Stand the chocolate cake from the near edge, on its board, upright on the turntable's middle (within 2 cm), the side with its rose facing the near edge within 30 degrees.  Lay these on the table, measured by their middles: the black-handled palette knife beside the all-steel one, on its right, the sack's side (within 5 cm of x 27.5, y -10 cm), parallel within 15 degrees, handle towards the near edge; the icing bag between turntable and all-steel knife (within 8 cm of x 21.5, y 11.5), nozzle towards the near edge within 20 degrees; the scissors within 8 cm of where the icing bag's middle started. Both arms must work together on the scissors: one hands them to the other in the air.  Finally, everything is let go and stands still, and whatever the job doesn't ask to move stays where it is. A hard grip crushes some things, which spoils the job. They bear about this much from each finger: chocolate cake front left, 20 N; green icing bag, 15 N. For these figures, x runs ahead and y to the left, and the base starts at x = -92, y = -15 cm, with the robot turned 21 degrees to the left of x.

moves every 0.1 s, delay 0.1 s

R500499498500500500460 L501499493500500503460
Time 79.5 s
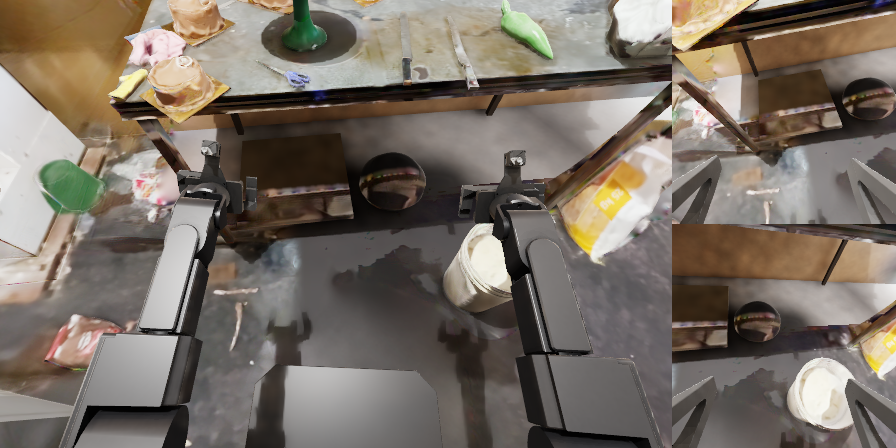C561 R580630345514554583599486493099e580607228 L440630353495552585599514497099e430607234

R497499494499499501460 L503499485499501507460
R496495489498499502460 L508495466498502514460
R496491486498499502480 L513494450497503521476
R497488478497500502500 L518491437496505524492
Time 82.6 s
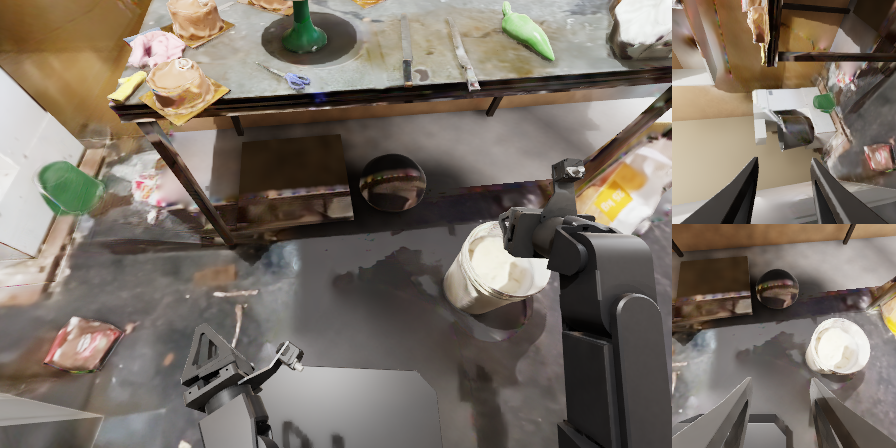C561 R576611316503571571600500496044e581607209 L452616271448521583512598483041e427589173

B519507499
B519507499
B519507499
B519507499
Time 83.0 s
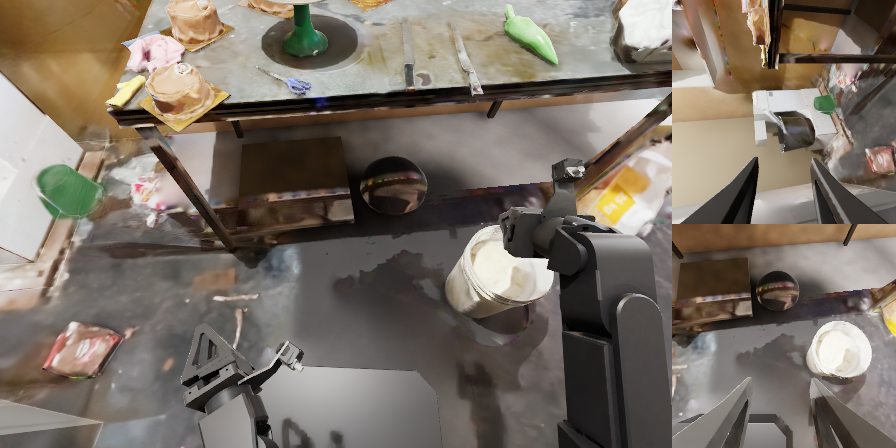C561 R576611317503571571600500496044e581606210 L452616272448521583512598483041e427589174

B519507499
B519507499
B519507499
B520506499
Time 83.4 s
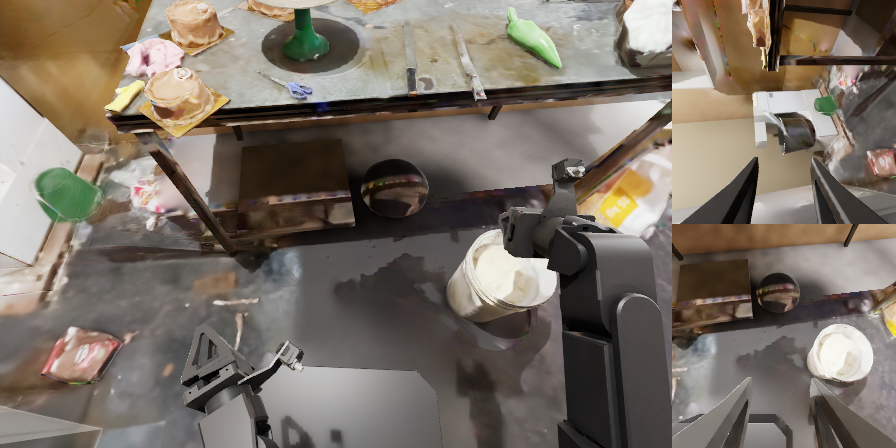C560 R576610314503571571600500496044e582605208 L453615270448521583512598483041e427588172

B520506500
B520506499
B519507499
B519507499
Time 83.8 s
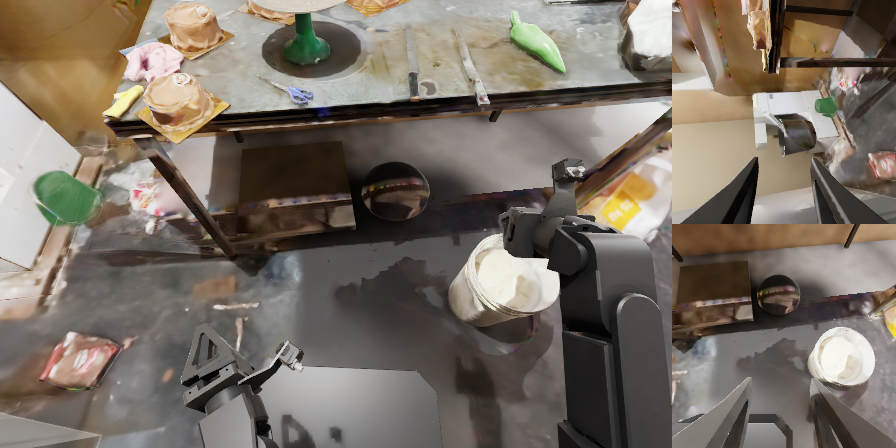C561 R574610318503571571600500496044e580605211 L451615272448521583512598483041e426588174

B519507499
B519507499
B519507499
B519507499
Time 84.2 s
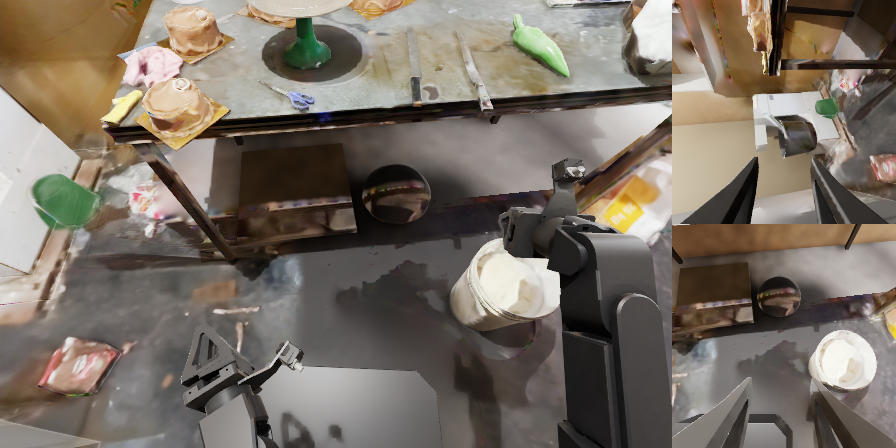C560 R577612314503571571600500496044e583607207 L454617269448521583512598483041e428589171

B519507499
B519507499
B519507499
B519507500
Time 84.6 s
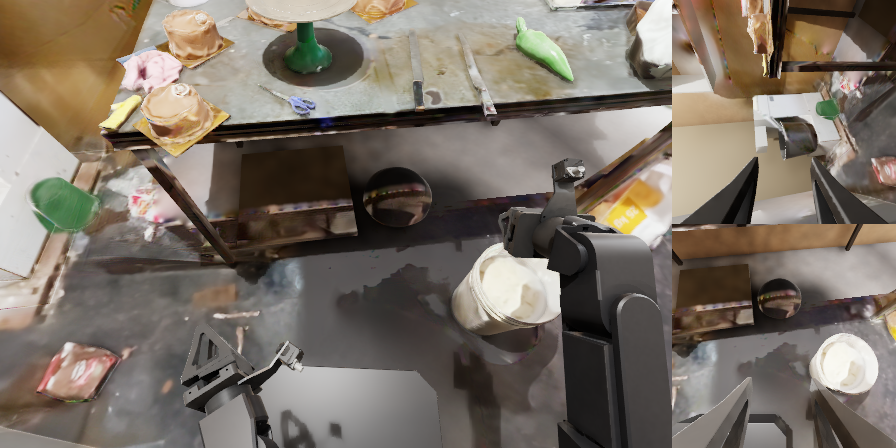C560 R573609316503571571600500496044e580604209 L450614271448521583512598483041e425587173

B519507499
B519506499
B519506499
B519506499
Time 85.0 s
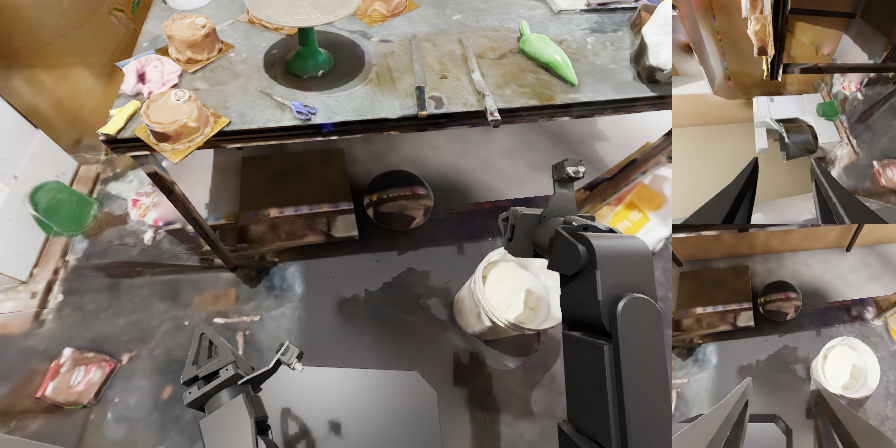C559 R578609318503571571600500495044e583604211 L454614274448521583511598483041e428587176

B519507499
B519507499
B519507499
B520507499
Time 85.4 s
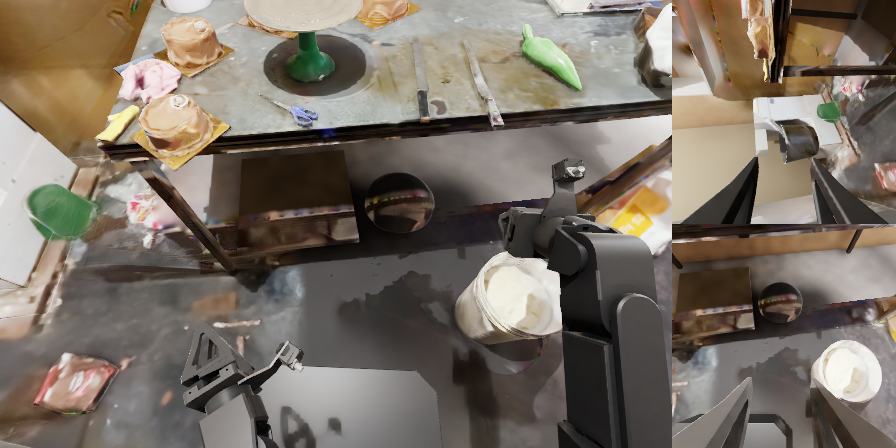C561 R579609313504571571600500495044e583604206 L455614269449521583511598483041e428587171

B520507500
B520507500
B519507499
B519507499
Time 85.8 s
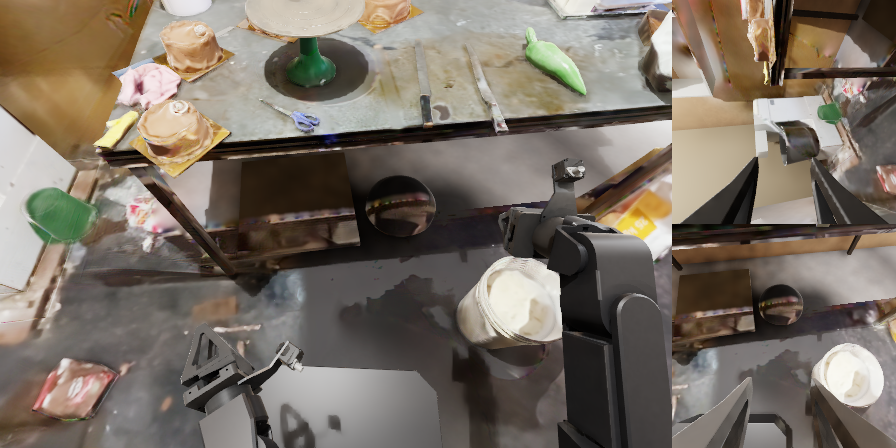C560 R575611316503571571600500496044e581606209 L452616271448521583512598483041e426589173

B519507499
B519507499
B519507499
B519506499
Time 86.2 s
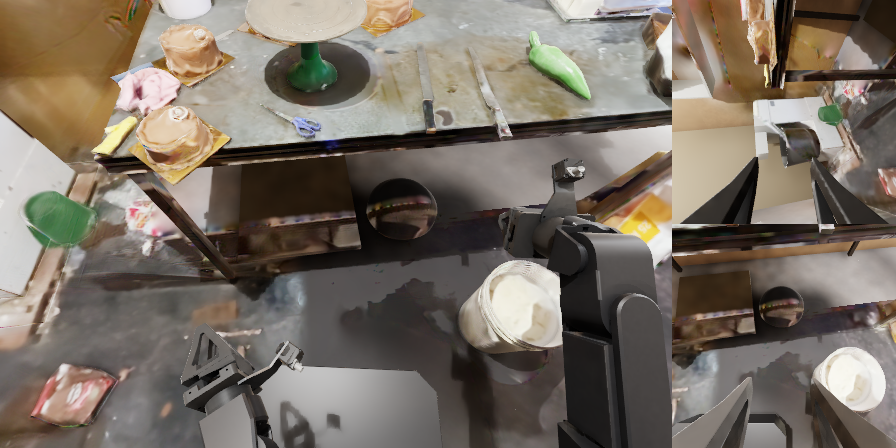C560 R573610313503571571600500496044e579605206 L449615268448521583512598483041e424588170

B519506499
B519506499
B519507499
B519507500
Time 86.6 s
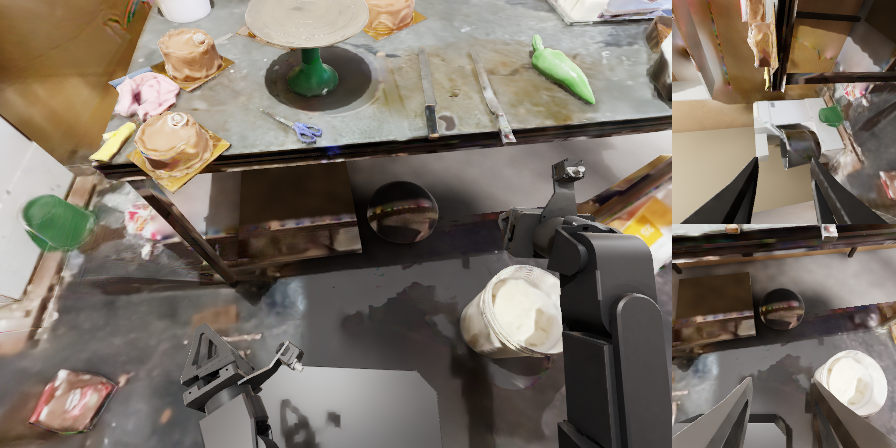C560 R575611316503571571600500496044e581606209 L452616271448521583512598483041e426589173

B519507500
B519507499
B519507499
B519507499
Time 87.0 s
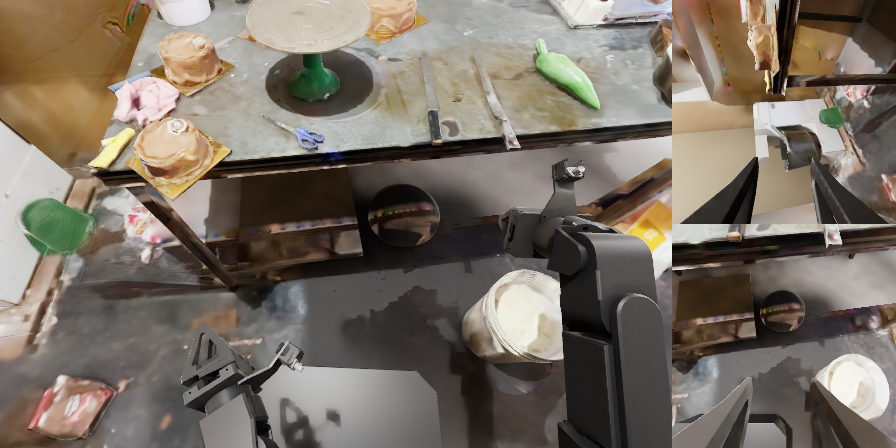C560 R570608319503571571600500496044e576603212 L447613274448521583512598483041e421586176

B519507499
B519507499
B520507499
B520507499
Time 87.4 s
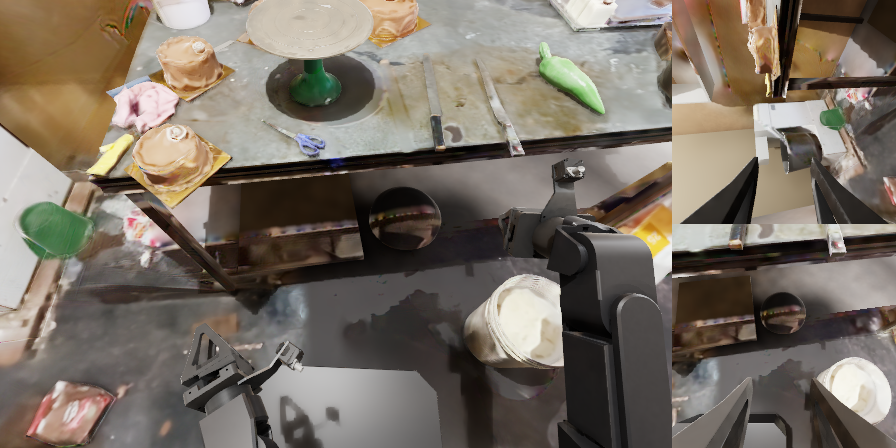C560 R575608316503571571600500495044e580603209 L451613272448521583512598483041e425586174

B520507499
B519507499
B519507499
B519506499
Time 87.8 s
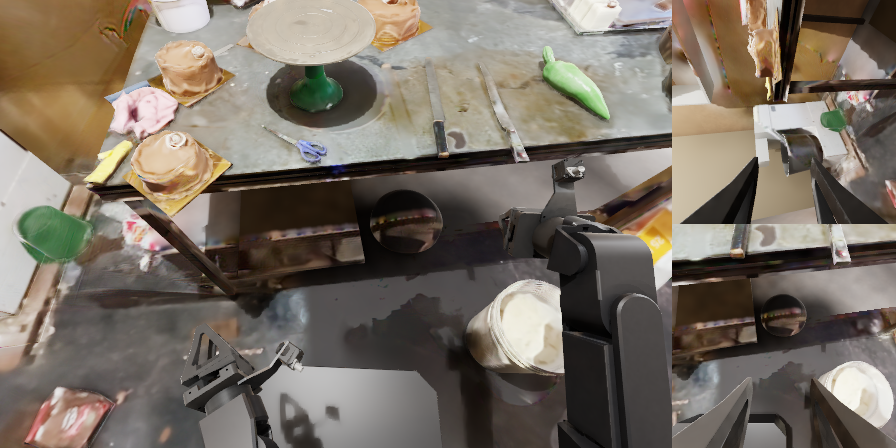C561 R574610315504571571600500495044e579605208 L450615272449521584511598483041e424588174

B519506500
B519506500
B519507499
B519507499
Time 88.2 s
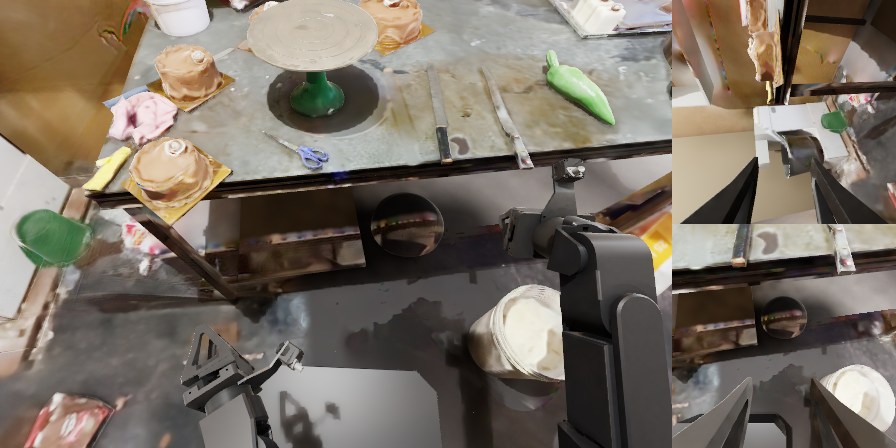C559 R580610314503571571600500495044e585605207 L456615270449521583511598483041e430588172

B519507499
B519507499
B519507499
B519507499
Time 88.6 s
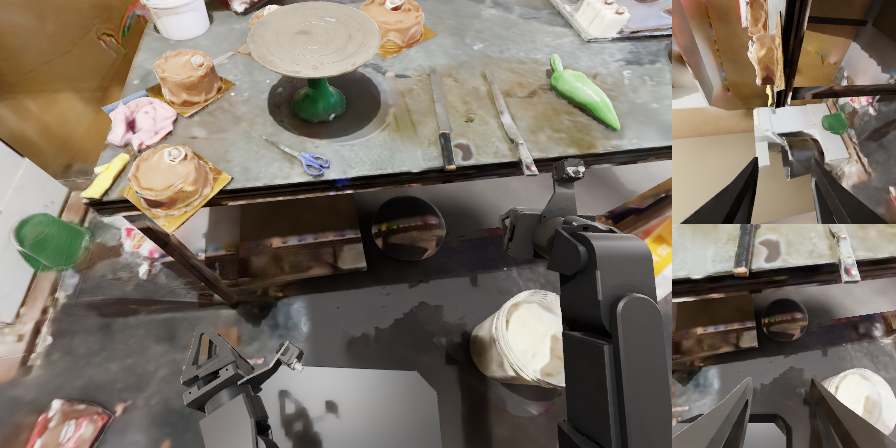C560 R575612314503571571600500496044e581607207 L451617269448521583512598483041e426590171

B519507499
B519507499
B519507499
B519507499
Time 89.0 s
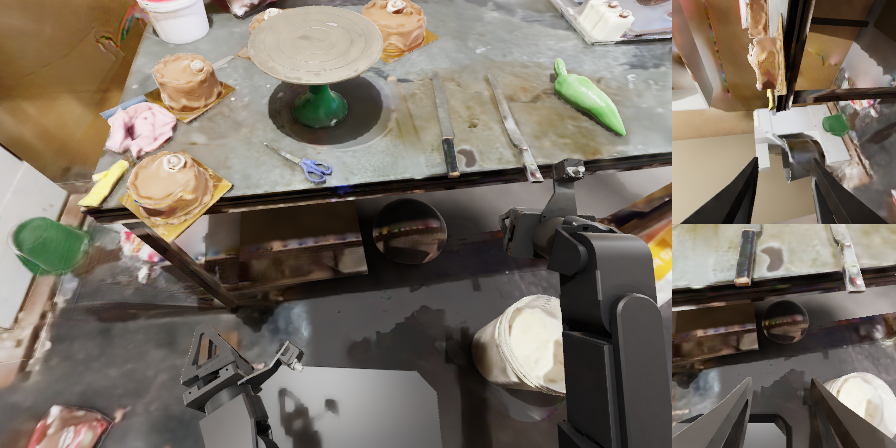C560 R581609317503571571600500495044e587604210 L457614273448521583512598483041e432587175

B519507499
B519506499
B519506499
B519506500
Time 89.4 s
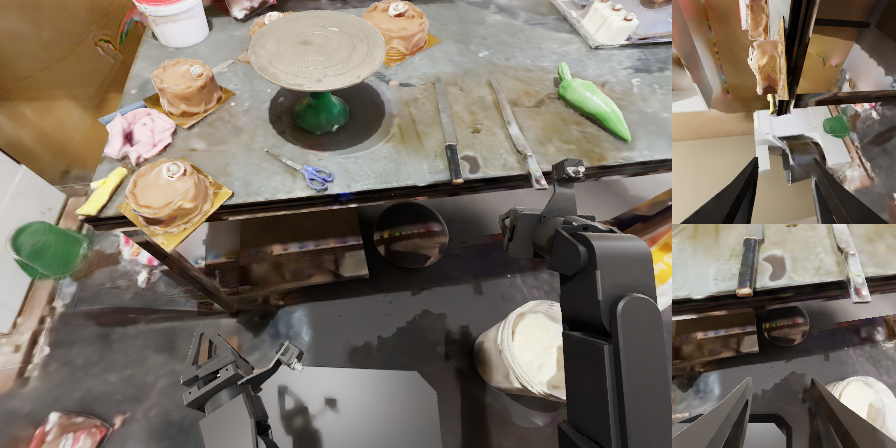C560 R575610316503571571600500495044e581605209 L452615271448521583512598483041e426588173

B519507500
B520507499
B520507499
B520507499
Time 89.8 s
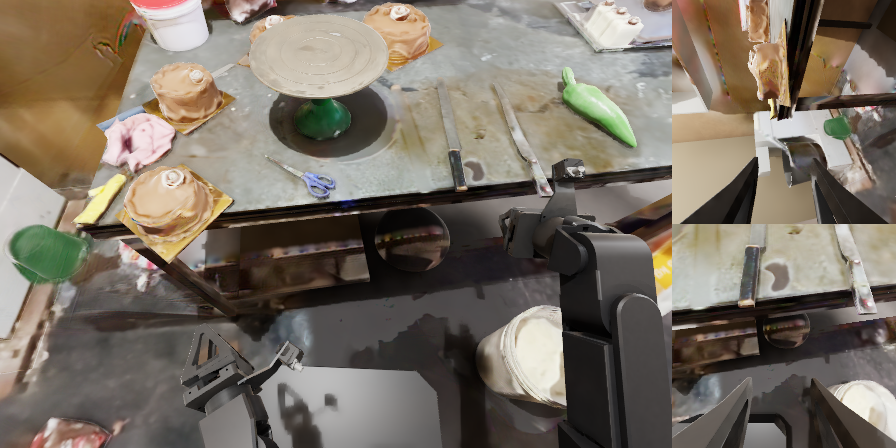C561 R575611315503571571600500496044e581606208 L451616270448521583512598483041e426589172

B519507499
B519507499
B519507499
B519507499
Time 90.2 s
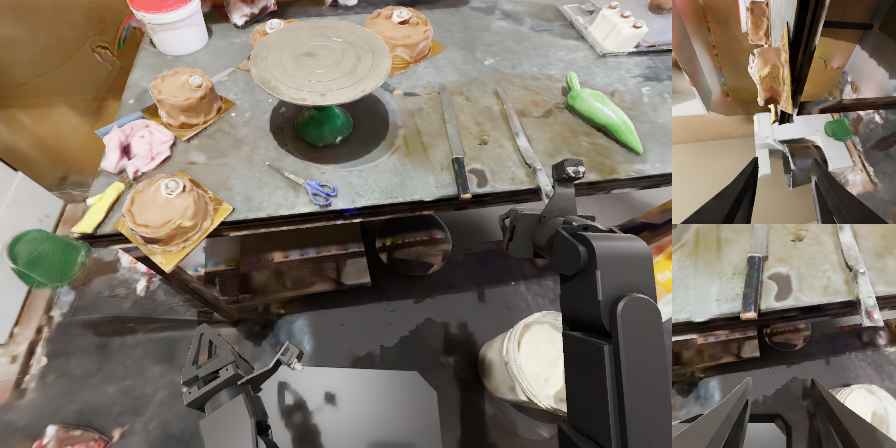C560 R574609315503571571600500495044e580604208 L451614271448521583511598483041e425586173

B519507499
B519507499
B519507499
B519507499
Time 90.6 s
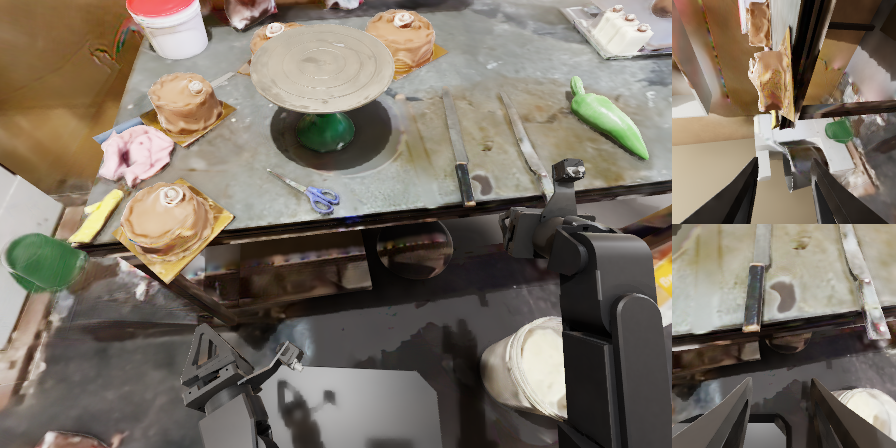C560 R573611318503571571600500496044e580606211 L450616273448521583512598483041e425589175

B519506499
B519506499
B519506499
B519507499
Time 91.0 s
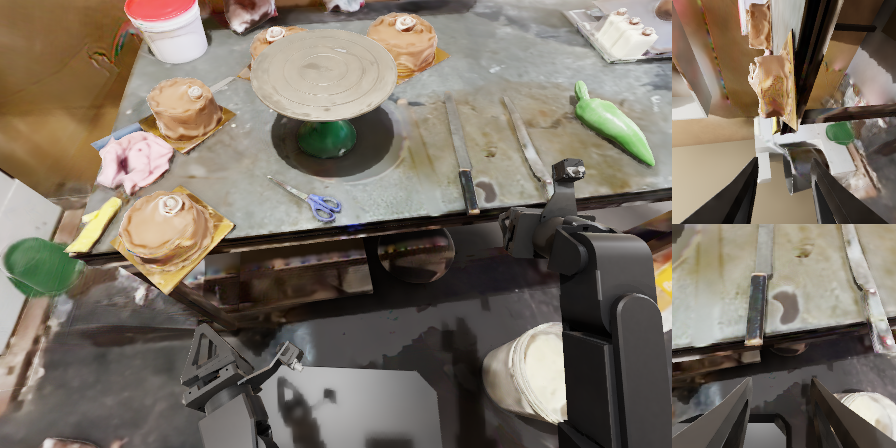C560 R576609317503571571600500496044e582604210 L453614273448521583512598483041e427587174

B519507499
B519507499
B519507499
B519507499
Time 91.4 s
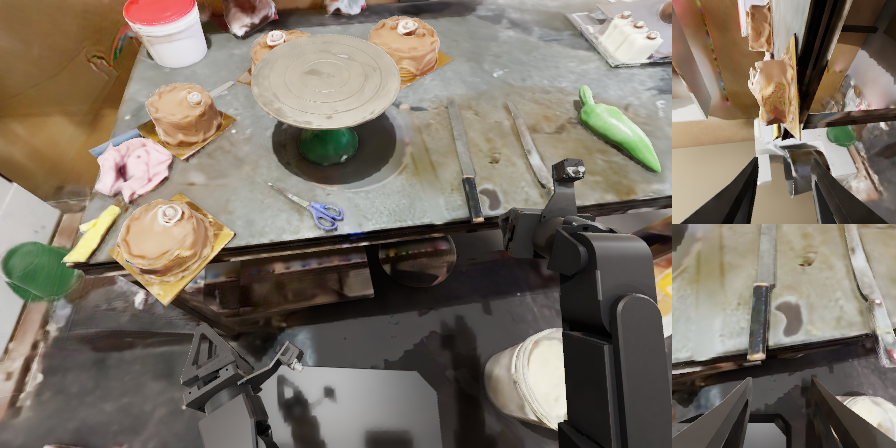C560 R573609317503571571600500495044e578604210 L449614273449521583511598483041e423587175

B515505500
B510504500
B505503500
hold
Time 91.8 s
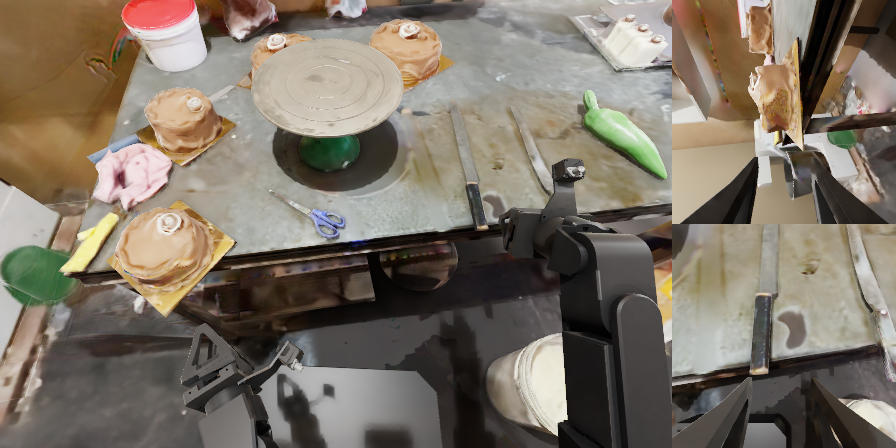C561 R575610314504571571600500495044e580605207 L451615270449521583511598483041e425588172

hold
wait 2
R499502503 L496505500502499502500
R498504505 L491509500504497503500
R495511512 L483521499505495506500
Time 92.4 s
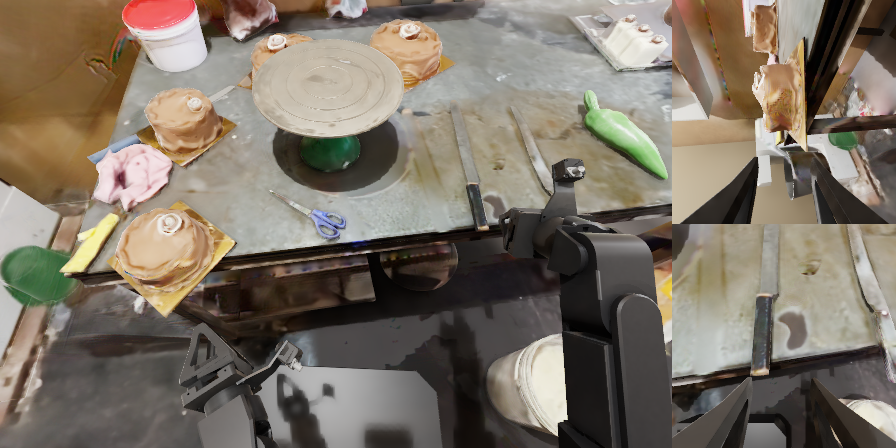C561 R575610314504571571600500495044e580606207 L451615270448518583512598486041e425589172

R492517518 L476526501506494508500
R487521526 L474530504505493509500
R483523529 L474529504505493509500
R485524528 L476523510503496506500
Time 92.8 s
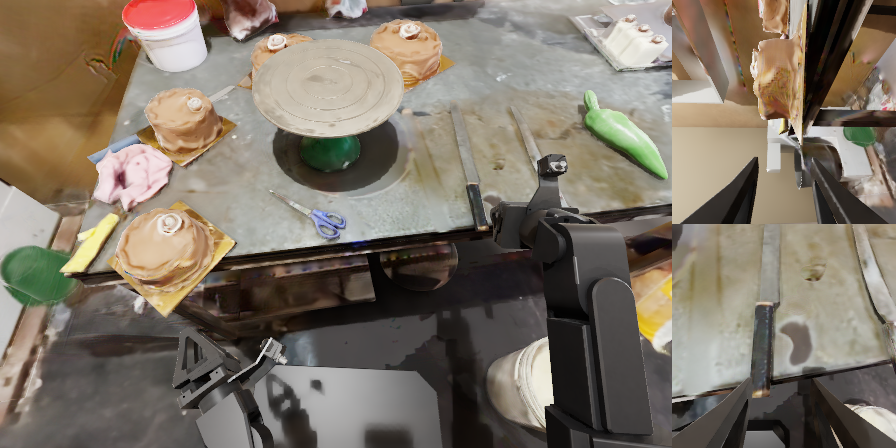C561 R574615320505570571600499495044e579606212 L442622271440504580504600499041e425591176

R488524526 L478516514500498503500
R492521522 L479507518
R493519519 L478502521
R495516514 L479500521
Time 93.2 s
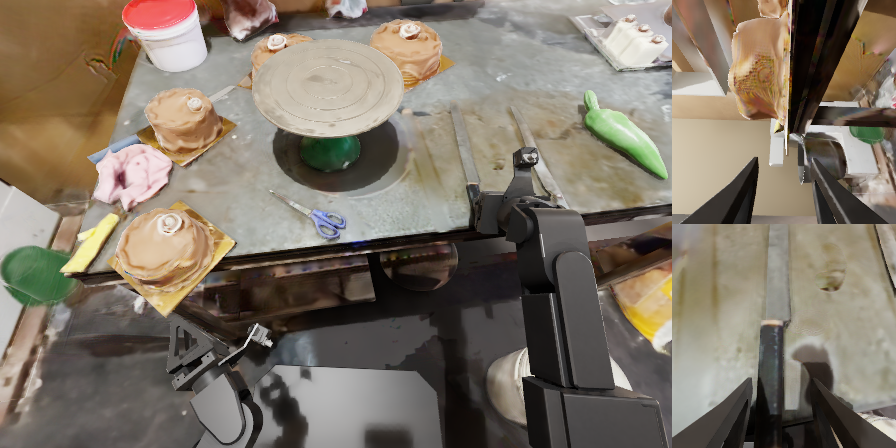C561 R572622330504570571600499495044e577607219 L434626276437501577502600501041e423594182

R494514510 L481500519
R494512506 L483501517
R493510504 L484501515
R494508504 L487501511
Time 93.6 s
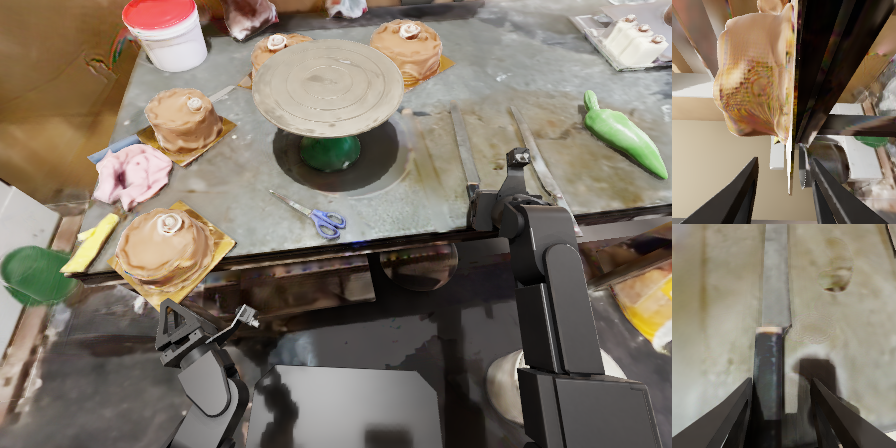C561 R573625332504571570600500494044e577607222 L428626284437500577502600501041e420595186

R494506503 L489501508
R494505503 L493503505
R494503503 L495502503
R494503503 L496502502
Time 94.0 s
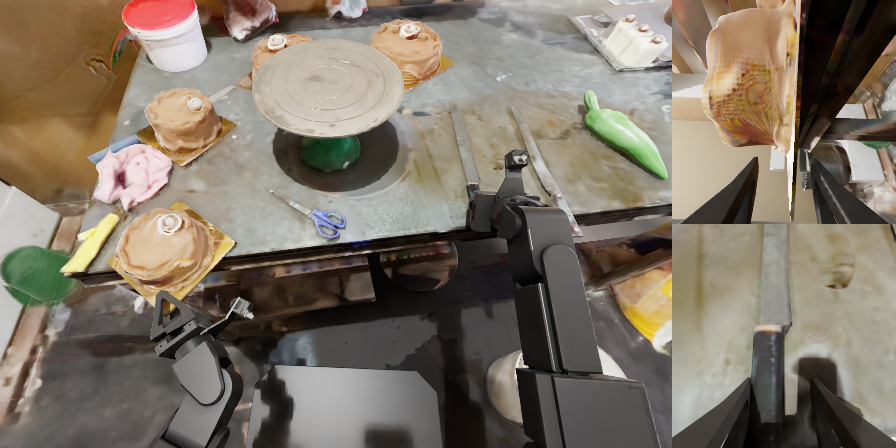C561 R573627333505571570600500494044e577607222 L426626286437500577501600501041e418595189

R494503503 L496502501
R494503503 L496502501
R494503502 L496502501
R497503500 L497501501
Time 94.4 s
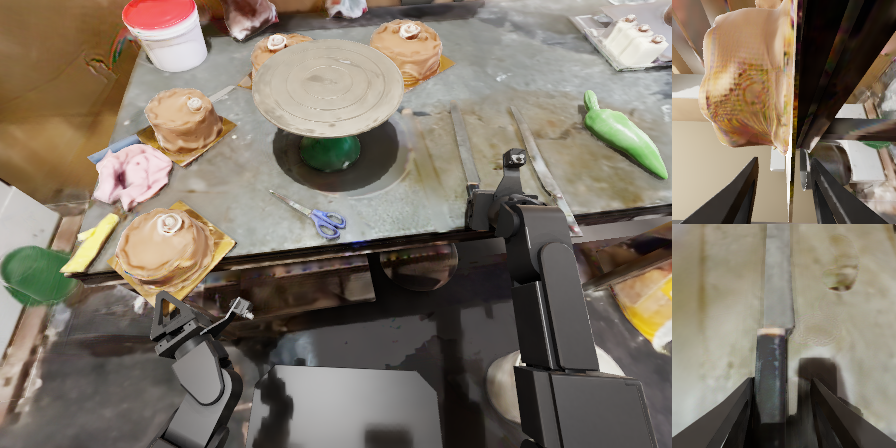C561 R572627333504571570600500494044e576607223 L426626286437500577501600501041e418595189

R498502499
R498502499
R498502500
R498502499
R499502499
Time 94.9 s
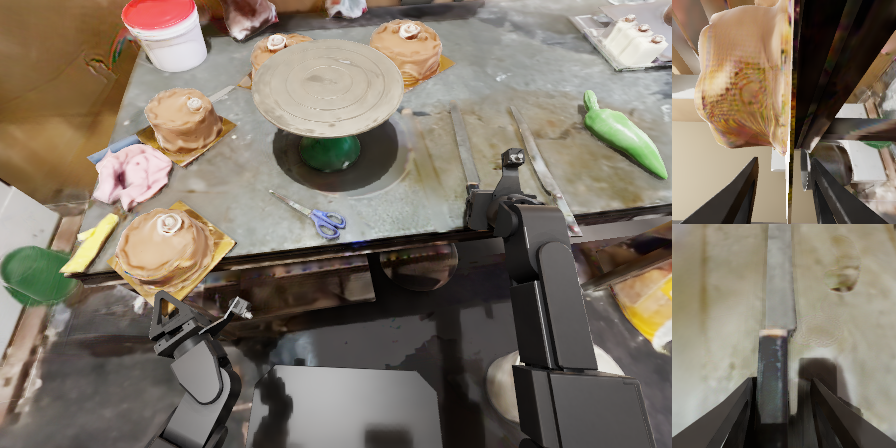C561 R572627334504571571600500494044e576607223 L425627286437500578500600501041e418595189

hold
hold
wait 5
R500501500501500500465 L500500500500500500465
R499501500501500500465 L500500500500500500465
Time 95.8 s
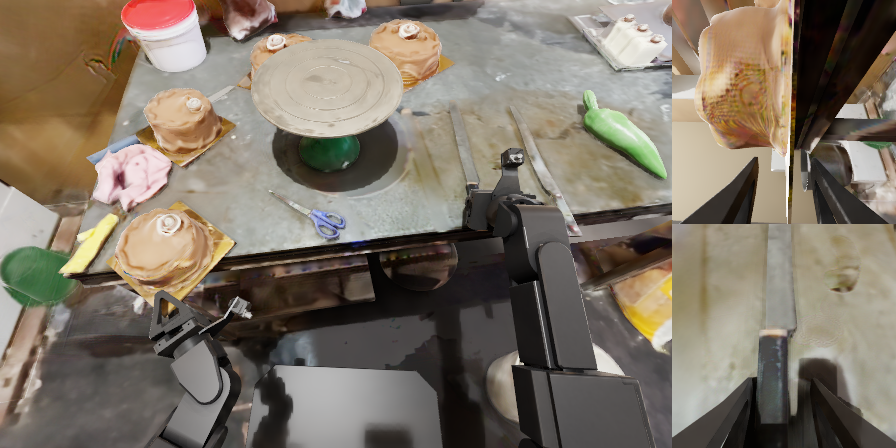C561 R571627334504570571600500494038e576607223 L425627286437500577500600501034e418595189

R500500500500500500477 L500500500500500500480
R500499500500500500488
R501500500500500500488
R500500500500500500489
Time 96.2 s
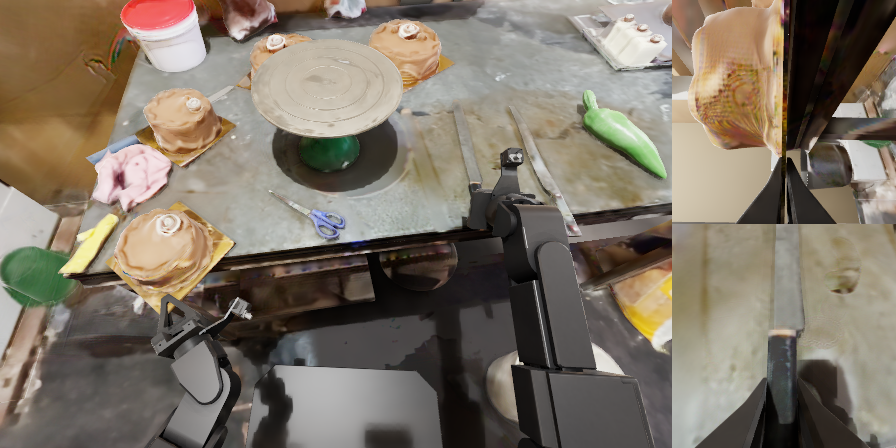C561 R571627334504570571600500494021e576607223 L425627286437500577500600500003e418595189

hold
hold
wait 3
R501493497 L500493501501501501500
R500487494 L501486502
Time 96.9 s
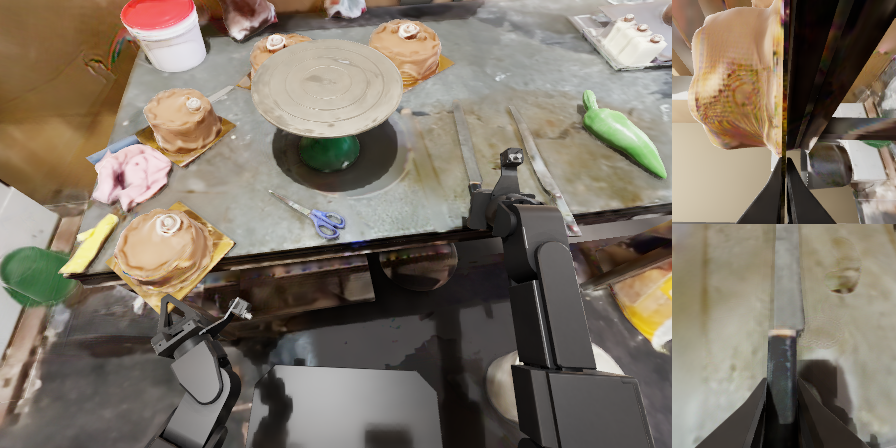C561 R571627334504571571600500495021e576607223 L425627286437500577500600500003e418595189

R503473490 L502470503503503501500
R505462485503500499490 L503455505505504501500
R517463490505500499490 L503447505506505502500
R530469497505500499490 L503442507508505502500
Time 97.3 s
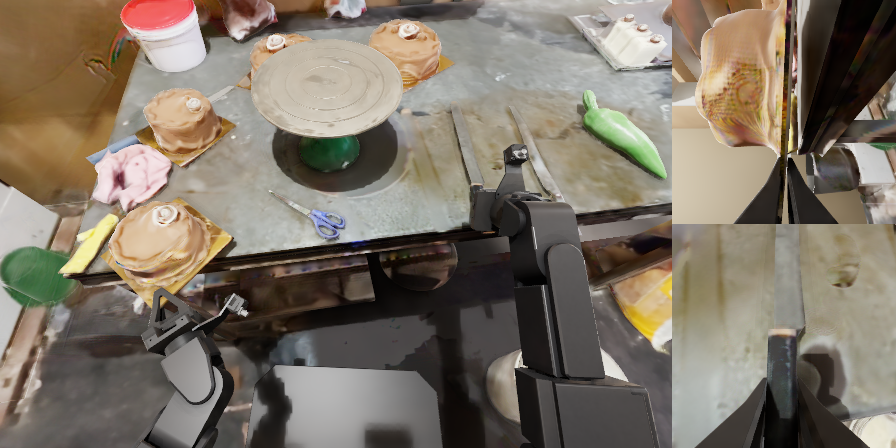C561 R569621330502573568600501496021e577607222 L425619287439500580497600499004e414593188

R555480504504501498490 L503440509508506501500
R567484510504500498490 L503440508507507501500
R578491511502501497490 L502441508506510500500
R580492513502502497490 L502441509506512500500
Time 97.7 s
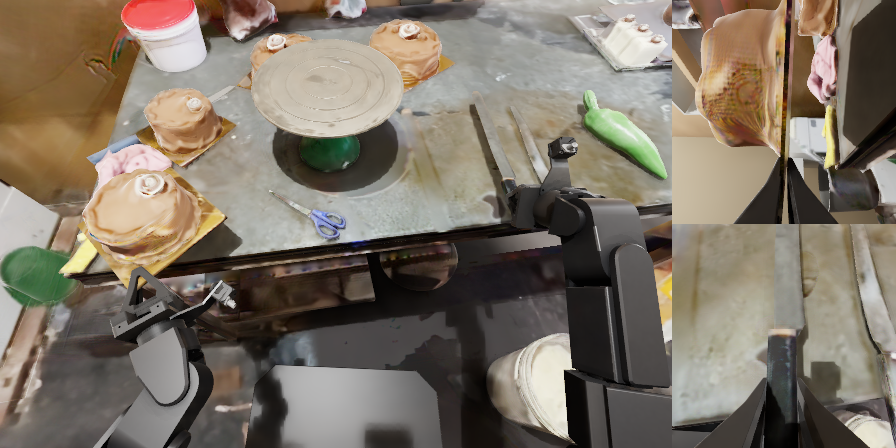C561 R586617329498572569600502500021e589603220 L426601290447495585495600503004e406587187

R580489516503502497490 L500439511506515501500
R579489516502501498490 L501438513506518500500
R575491513 L500441514505519500500
R570490512502502498490 L502444515505520500500
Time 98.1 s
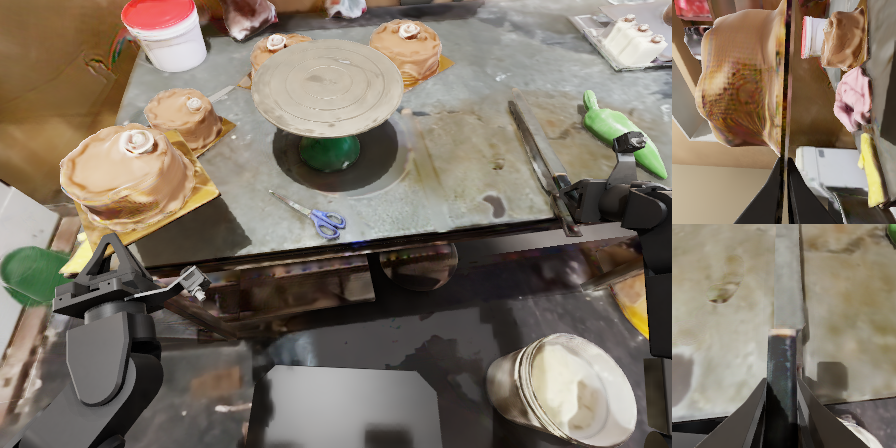C561 R612617332498572569600501502022e605595221 L426584295467494594496600505004e392577191

R550497510 L504452517505520500500
R537504507 L506459519504520500500
R519513505 L508469523503520501500
R512518504 L510474526504520501500
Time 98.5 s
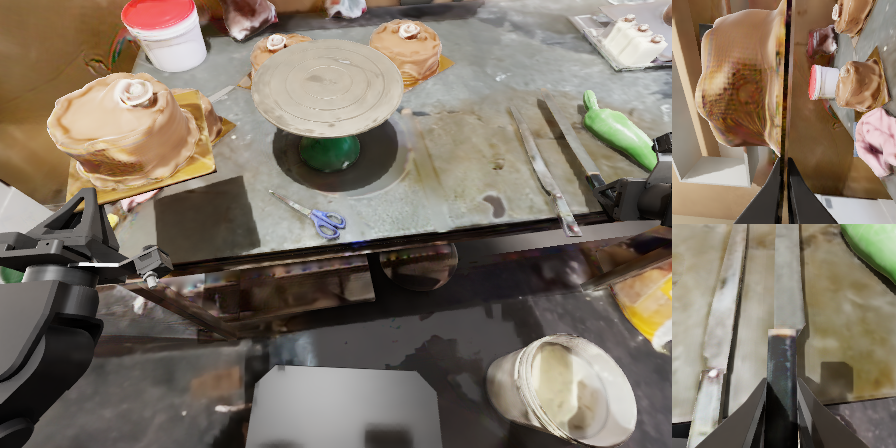C561 R628620333499571570600501501022e613589224 L428570303495494600500600506004e377562199

R507512504 L509481530504519501500
R504507504 L507489533502517502500
R503499505 L508493534501517501500
R502498505 L510494534502518501500
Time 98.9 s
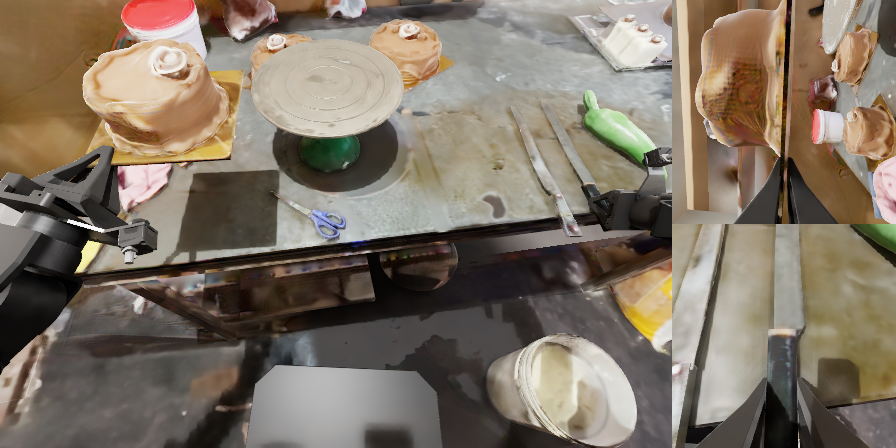C561 R631627333500571570600500500021e613589224 L434565314525493597502600507004e371554212

R501498503 L509494535502518501500
R501498503 L508495536501517500500
R501497502 L509495537501517500500
R501498502 L510495538501517500500
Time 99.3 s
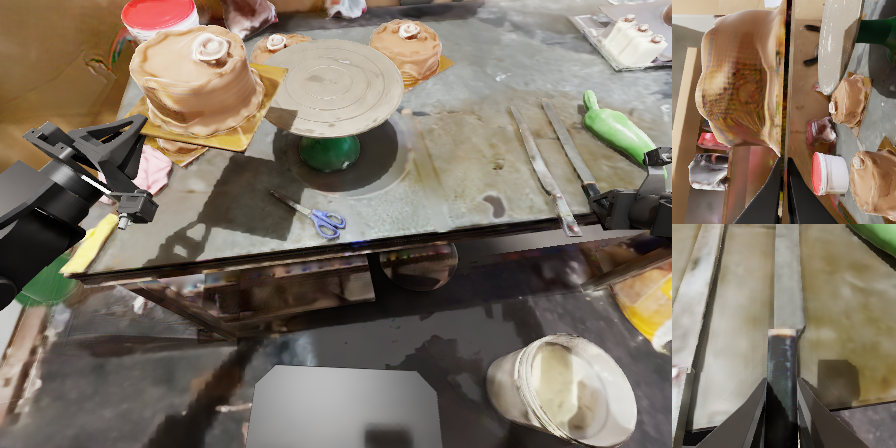C561 R631627334500571571600500500021e613589224 L440565327552494585502600505004e370555225

R501497503 L513496540501516499500
R501497502 L516498542501516498500
R501498502 L521500540501515497500
R500498502 L520500540501513497500
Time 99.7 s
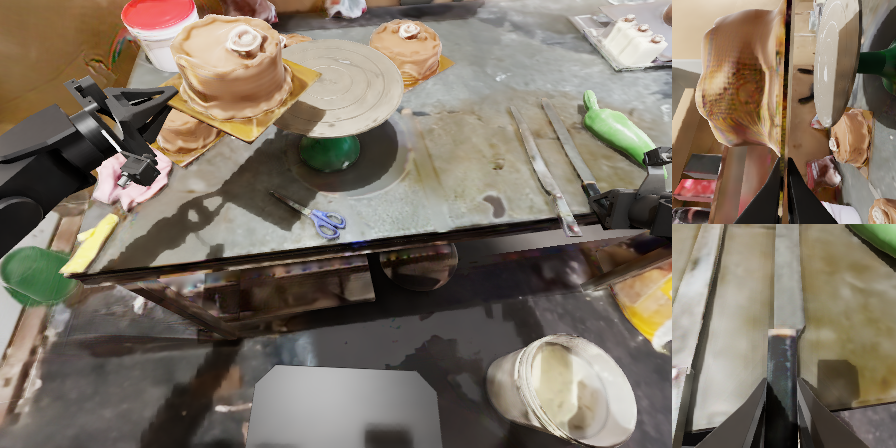C561 R631627334500571571600500500021e613589224 L447565340574497568501600503004e374559240

R500498501 L522501538500513498500
R500498501 L524501538500512498500
R500498501 L525500537500512498500
R500498501 L526500538500512498500
